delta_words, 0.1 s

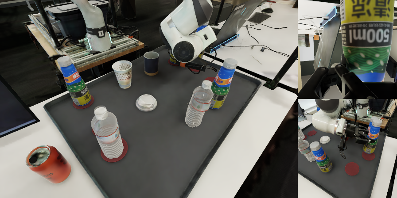R 258 319 741, 43 28 86, -89 0 45, 63. Camera 477, -1 71 71, 100 1 0

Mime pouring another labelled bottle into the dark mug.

R right 11 down 18 near 4 tipaway 3 cw 2 tipright 1 close 40
